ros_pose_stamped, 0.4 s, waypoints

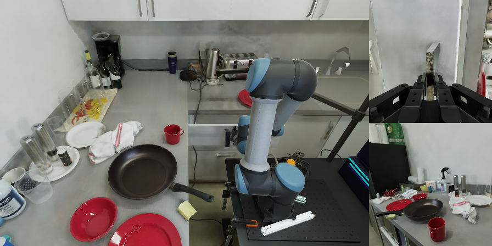R 109 -493 -75, -1 -90 -43, 0 -43 90, 11. Camera 408 510 801, 2 -78 -62, -100 -2 0
pose: {position: {x: 0.1094, y: -0.4935, z: -0.0752}, orientation: {x: 0.845, y: -0.002, z: -0.002, w: 0.535}}
gripper: {position: 0.0108}

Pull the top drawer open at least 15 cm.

pose: {position: {x: 0.1090, y: -0.4606, z: -0.0752}, orientation: {x: 0.845, y: -0.002, z: -0.001, w: 0.535}}
gripper: {position: 0.0000}
